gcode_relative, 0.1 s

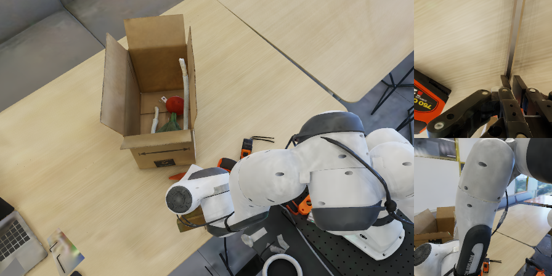R 399 341 35, 23 -30 -93, 43 88 -18, 8. Camera 58 554 1228, 35 -28 -89, -64 -77 -1

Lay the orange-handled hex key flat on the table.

G91 G1 X0.2 Y0.0 Z-2.1 A0.0 B0.0 C0.0 S0.1
